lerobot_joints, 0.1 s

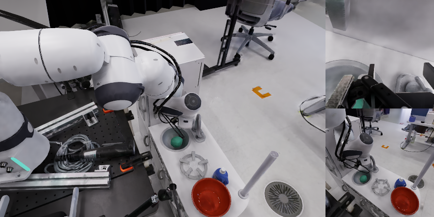R joints -7 91 24 -73 21 165 41, 629 211 69, 10 50 -86, 92 28 28, 74. Camera 288 -472 965, 22 63 -74, 94 -33 0
{"j1.pos": -7.4, "j2.pos": 90.7, "j3.pos": 24.4, "j4.pos": -72.9, "j5.pos": 20.7, "j6.pos": 165.3, "j7.pos": 41.0, "grip.pos": 84}

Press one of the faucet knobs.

{"j1.pos": -6.5, "j2.pos": 92.3, "j3.pos": 24.0, "j4.pos": -70.3, "j5.pos": 22.6, "j6.pos": 165.6, "j7.pos": 39.6, "grip.pos": 85}
